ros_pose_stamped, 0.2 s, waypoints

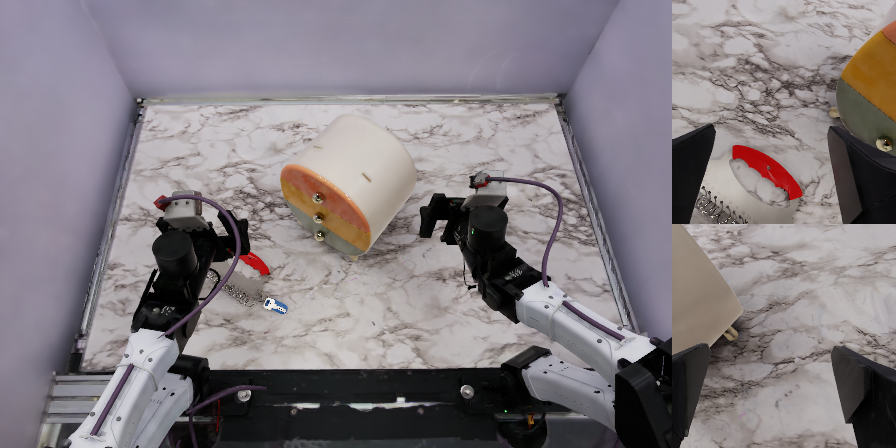R 325 -187 156, 95 12 -30, 7 -98 -17, 91. L 292 255 166, 96 -11 -24, -5 -97 25, 87. Camera -164 38 965, 49 0 -87, -1 -100 0
right_pose: {position: {x: 0.3251, y: -0.1869, z: 0.1558}, orientation: {x: -0.806, y: 0.020, z: -0.585, w: 0.088}}
right_gripper: {position: 0.0910}
left_pose: {position: {x: 0.2917, y: 0.2554, z: 0.1655}, orientation: {x: 0.786, y: 0.057, z: 0.605, w: 0.116}}
left_gripper: {position: 0.0874}

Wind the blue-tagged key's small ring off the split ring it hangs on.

left_pose: {position: {x: 0.2910, y: 0.2475, z: 0.1619}, orientation: {x: 0.817, y: -0.047, z: 0.570, w: 0.070}}
left_gripper: {position: 0.0819}
